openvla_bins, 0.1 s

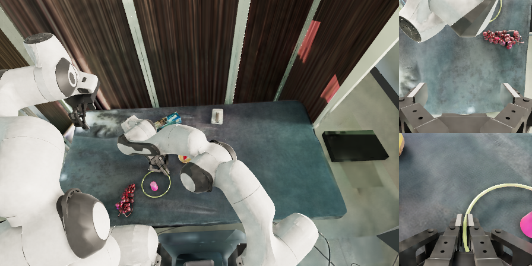R -175 199 1181, 50 80 34, -66 60 -45, 5. L -411 -56 857, 1 57 82, 1 82 -57, 85. Camera 1111, -1 -57 -82

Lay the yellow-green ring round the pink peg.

128 130 130 128 128 128 1 128 128 128 128 128 128 255
